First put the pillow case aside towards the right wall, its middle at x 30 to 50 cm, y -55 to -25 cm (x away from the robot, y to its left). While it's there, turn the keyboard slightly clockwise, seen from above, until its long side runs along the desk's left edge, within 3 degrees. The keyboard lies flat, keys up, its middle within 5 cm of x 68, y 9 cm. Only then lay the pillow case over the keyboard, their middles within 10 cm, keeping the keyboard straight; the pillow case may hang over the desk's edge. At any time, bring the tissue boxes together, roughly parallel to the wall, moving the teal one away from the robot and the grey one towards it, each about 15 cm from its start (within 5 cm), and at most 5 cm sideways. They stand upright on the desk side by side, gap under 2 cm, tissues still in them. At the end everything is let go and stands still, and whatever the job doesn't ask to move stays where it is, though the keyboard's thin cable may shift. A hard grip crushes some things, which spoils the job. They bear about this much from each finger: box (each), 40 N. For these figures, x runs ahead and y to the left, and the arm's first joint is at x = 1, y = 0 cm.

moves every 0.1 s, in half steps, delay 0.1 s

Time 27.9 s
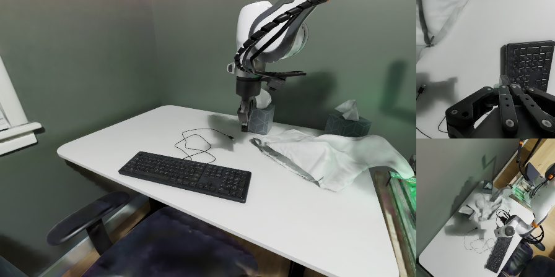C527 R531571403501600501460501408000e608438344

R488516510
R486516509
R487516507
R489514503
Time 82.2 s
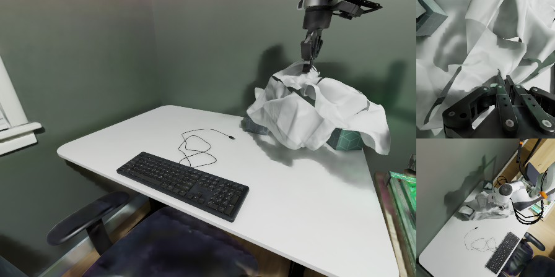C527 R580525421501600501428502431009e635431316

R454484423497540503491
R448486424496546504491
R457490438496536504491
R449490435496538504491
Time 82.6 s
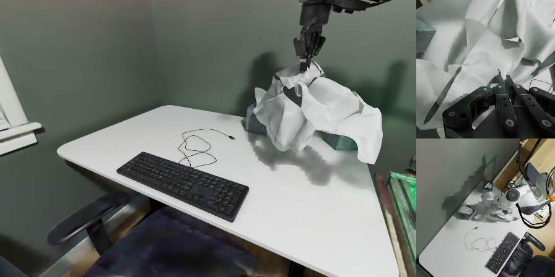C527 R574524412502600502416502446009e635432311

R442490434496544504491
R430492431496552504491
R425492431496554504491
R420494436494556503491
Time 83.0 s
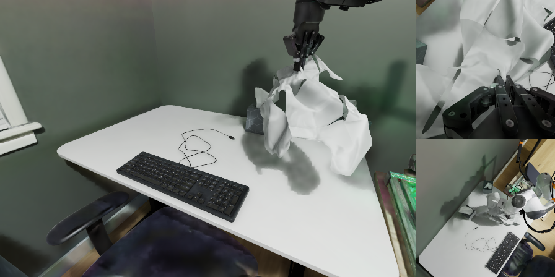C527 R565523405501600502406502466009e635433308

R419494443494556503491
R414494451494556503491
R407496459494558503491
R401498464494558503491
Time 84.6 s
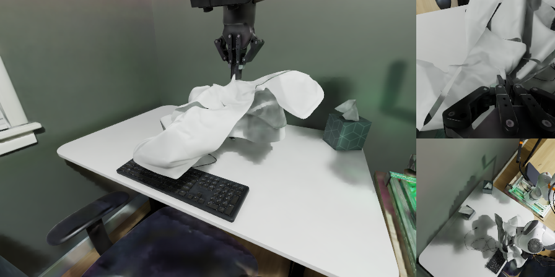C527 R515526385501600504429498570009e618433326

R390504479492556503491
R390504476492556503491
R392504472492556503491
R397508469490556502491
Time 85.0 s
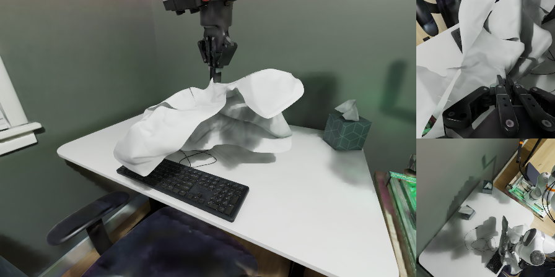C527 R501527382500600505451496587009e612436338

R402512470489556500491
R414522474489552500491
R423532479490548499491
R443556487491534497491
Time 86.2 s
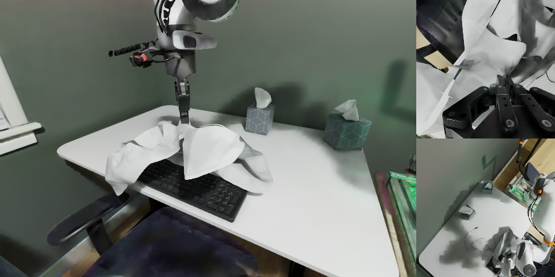C527 R484555377501600501483499598009e594448354

R494588494
R495572490
R496576493494502503491
R496576496496504504491e470520497
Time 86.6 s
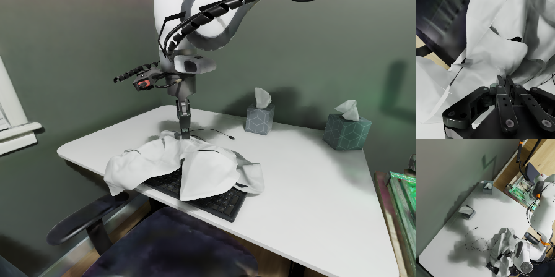C527 R484566377501600501482499598009e590451353

R494576497e467520491
R496570493
R495550487494502503491
R495538487493502502491
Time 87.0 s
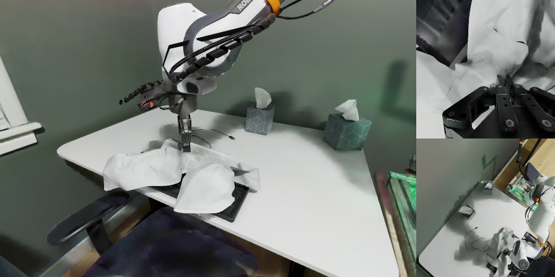C527 R484577378501600503482497598009e586454353

R495532490493504502491e480510484
R494530492493504502491e478508479
R494528489493502502491
R493526487493500502491
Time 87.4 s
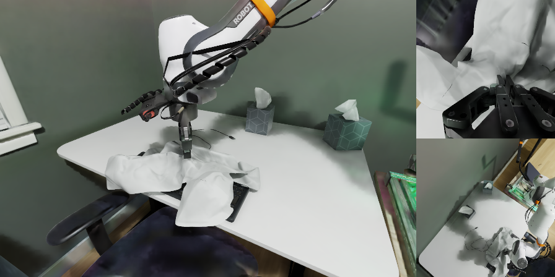C527 R484581378501600503484497599009e583455352

R494524489492500503491
R494524492492500503491e484508485
R496524493492500503491e483508483
R495520490494500503491
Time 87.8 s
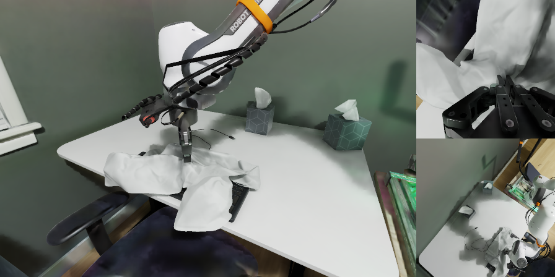C527 R484584378501600503484498599009e581456350

R493514487494500503491
R495508487494500503491
R495506490492500503491
R497504492492502503491
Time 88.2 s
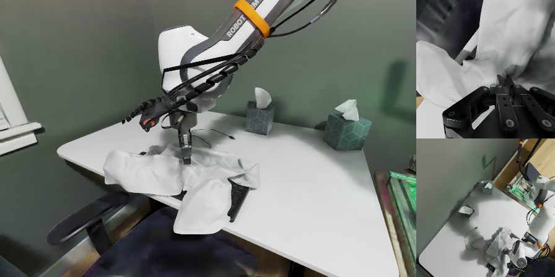C527 R484585378501600504483497599009e580457348

R495504490492502503491
R497504492493500502491
R498504493
R500504494
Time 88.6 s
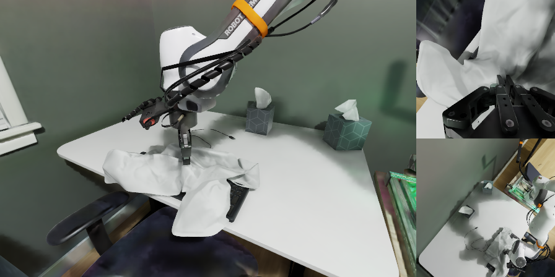C527 R483586377500600500483500599009e580457348

hold
hold
R500500500500500500522
R500500500500500500522
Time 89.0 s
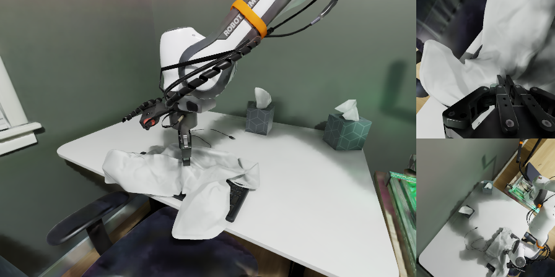C527 R483586377500600500483500599009e580457349

R500500500500500500522
R500500500500500500513
hold
hold
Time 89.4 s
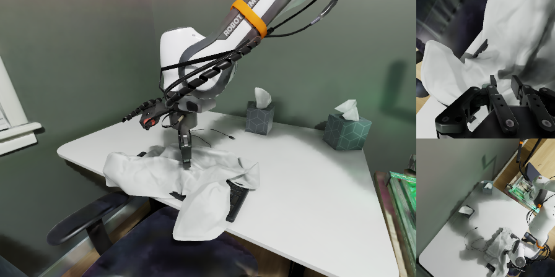C527 R483586377500600500483500599031e580457349

hold
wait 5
R500478500
R500456500
R500418500
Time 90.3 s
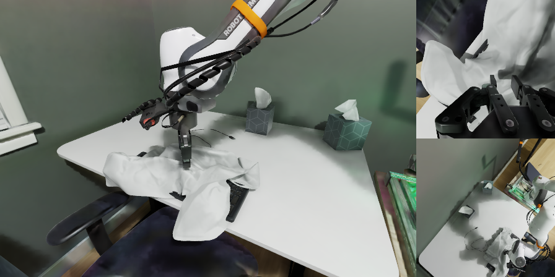C527 R483585377500600500483500599031e581456348

R503384500
R510360498500500497512e547446459
R511350497500500497512e550444456
R515350495498500496525
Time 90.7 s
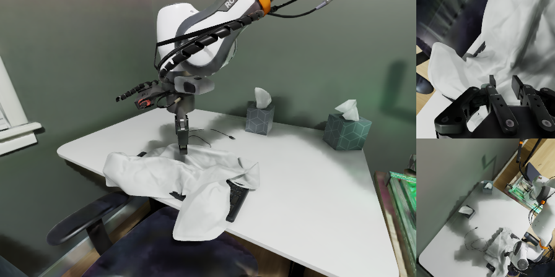C527 R481570377498600500483499599043e585451346

R514354494498500496515
R515376495498500496522
R514396497498500496513
R513436498500500494508
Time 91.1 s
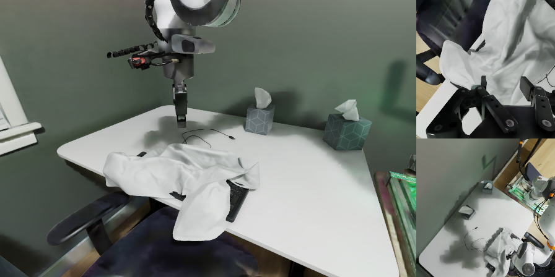C527 R482550377498600500483499599063e591446342

R513466498
R511486497
R511494500
R511494500
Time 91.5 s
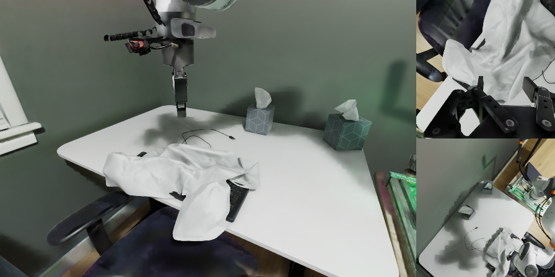C527 R482547376498600500483499599066e592445341

R510494501
R506492500
R503492500
R501494499
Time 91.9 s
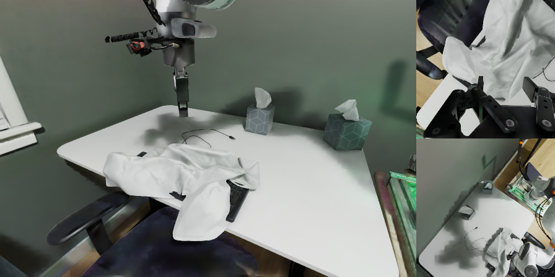C527 R483546377500600500483500599066e592445341

hold
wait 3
R502500518499502501500e500502506
R503500572499506501500e492512523
R511500651496512502500e480528550
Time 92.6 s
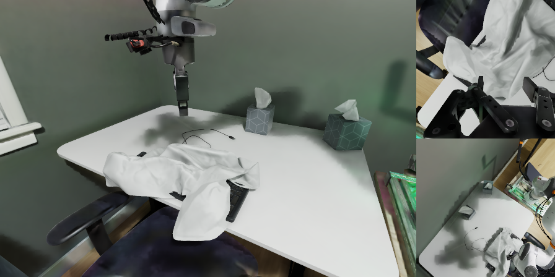C527 R484546378500600500484500599066e592445342

R528504738496518502500e470548581
R521510702496516502500e469546573
R541520748496518502500e464566596
R571526785496518502500e468584615
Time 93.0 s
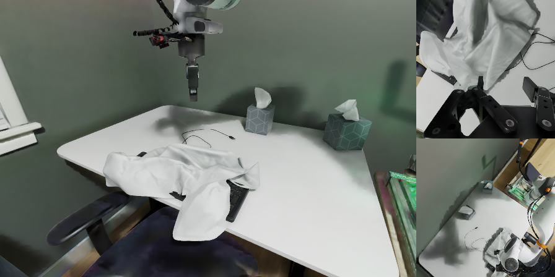C527 R491544410499600499493501600066e591449351

R554522722497514500500e471572594
R593524762497516500500e482590615
R632526779499516501500e495602627
R601522714500510500500e497586599
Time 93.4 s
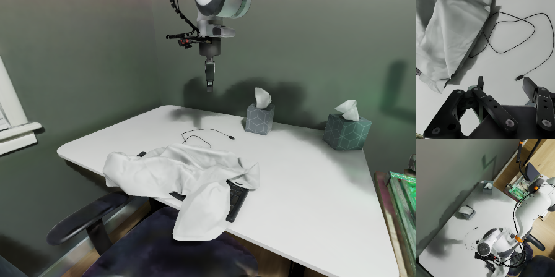C527 R507546448499600498501502600066e590458364

R638526727501510501500e511596610
R656528716501510499500e523604610
R673528710503508497500e530608608
R663528682503506497500e537604598
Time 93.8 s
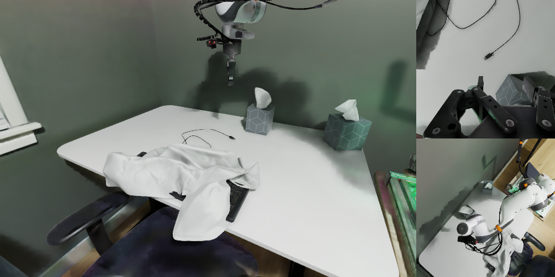C527 R532547481500600499506501600066e593468378

R617528630e529586574
R557524573e514562546
R511518535
R492514514
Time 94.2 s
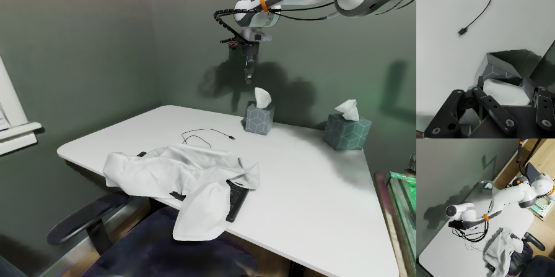C527 R548549496500600499507501600066e597476387

R492512509
R500512508
R506514511
R509514511
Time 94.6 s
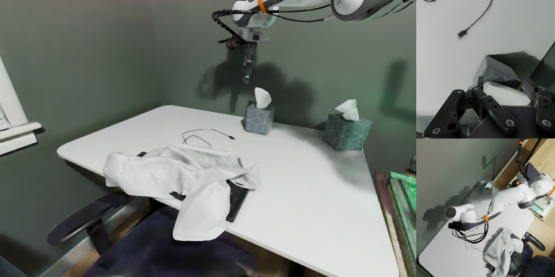C527 R546549496500600500506500600066e597478387

R506510508
R504506504
R503500503
hold
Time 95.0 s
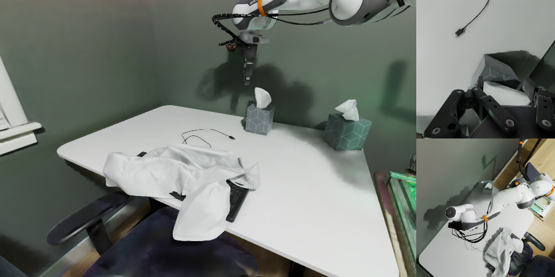C527 R547551497501600500507500600066e597480388

R499496499
R497498497
R498500496
hold
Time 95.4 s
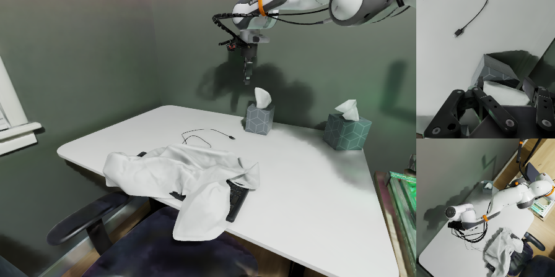C527 R547551497500600500508500600066e597480388

hold
hold
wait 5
R503528497501500496500
R504556496501500493500
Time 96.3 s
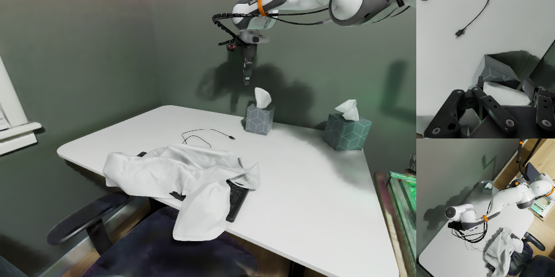C527 R546551497500600499508501600066e596480388

R504582498503500489500
R503598503505500483500
R503604506507498481500
R500580508509498484500
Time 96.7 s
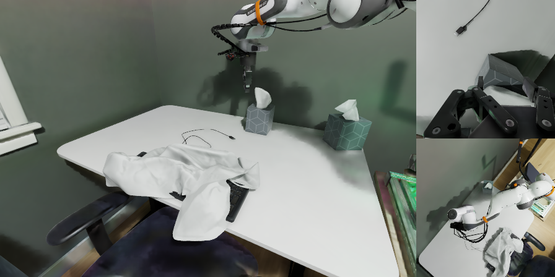C527 R547564494505600497509503600066e595482389

R502578513509498484500
R506576514511498483500
R509584514509498481500
R507568515509498484500
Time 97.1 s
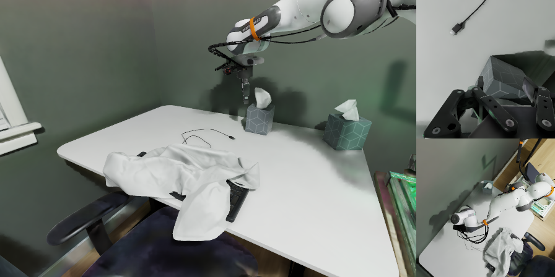C527 R547576493511599497509502600066e592487389

R509570517509498484500
R512568519511498483500
R520554522507496484500
R526542522504496487500
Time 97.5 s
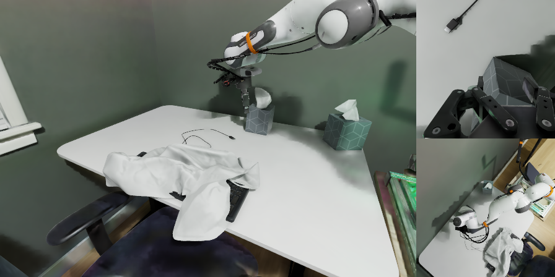C527 R549586492517599497509502600066e591492390

R537522513504498490500
R550508500503500491500
R559500481504504493500
R570494464504506496500
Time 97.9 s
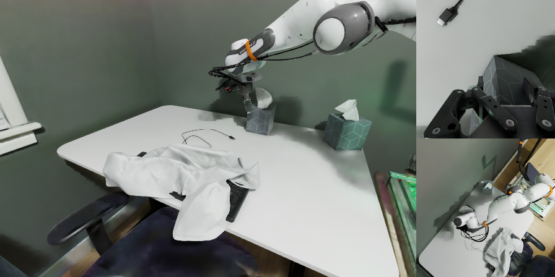C527 R554591492519598496510502599066e591492389

R578490447504508496500
R580484433503510494500
R579482426503510494500
R573482429504508496500
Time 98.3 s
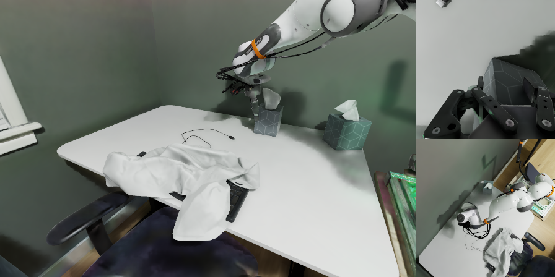C527 R563592485520598494516502599066e592482386

R561482442504506496500
R554484449506504497500
R547484459506504497500
R542486468506504497500
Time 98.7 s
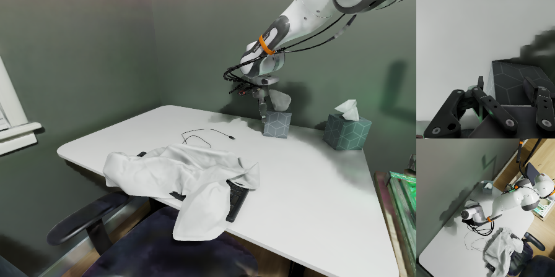C527 R569591477520598493520503598066e593472382

R538486475506502497500
R531486485507500496500
R528486491507500496500
R527486492507500496500
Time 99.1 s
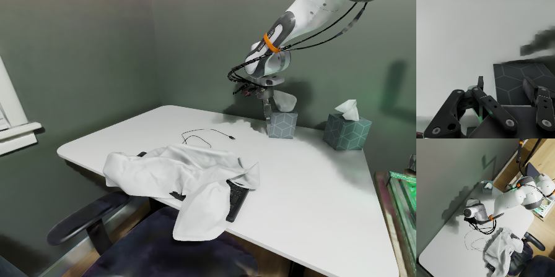C527 R573591473520598492521504598066e595468380

R525486494508500497500
R527486495508500497500
R525486496508500497500
R521486501507500496500
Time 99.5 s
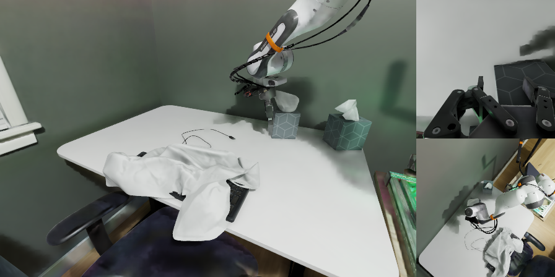C527 R574591471520598492522503597066e595466378

R517486505507500496500
R516486509507498496500
R513486512507498496500
R513486512507498496500
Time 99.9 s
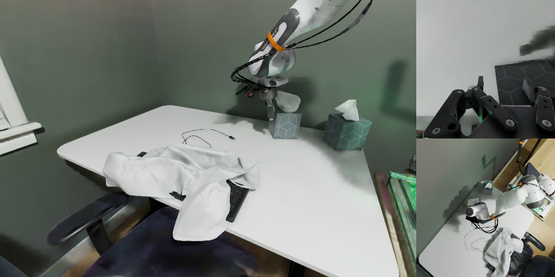C527 R575591470520598493523503597066e595465377

R510488510506498497500
R507492507
R503496503
hold
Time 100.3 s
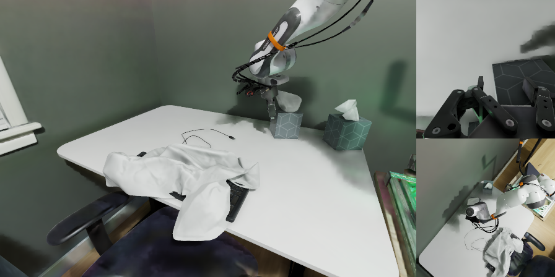C527 R577589471522598495522500598066e595464377

hold
R478490506
R456478511
R452438513502500510500
R458400510502500516500
